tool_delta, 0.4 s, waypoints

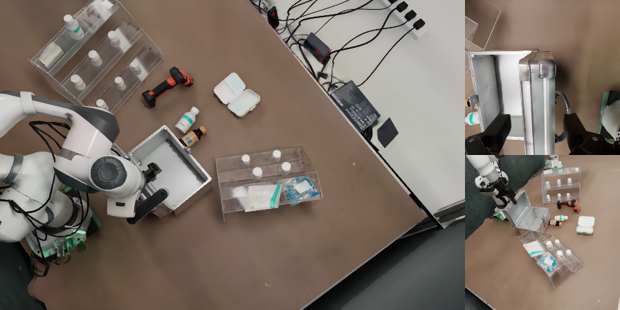R -260 1219 292, -1 99 16, -76 9 -64, 62. Camera 1493, 0 95 30, 100 0 0

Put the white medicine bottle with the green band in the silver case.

R473445467494498473501
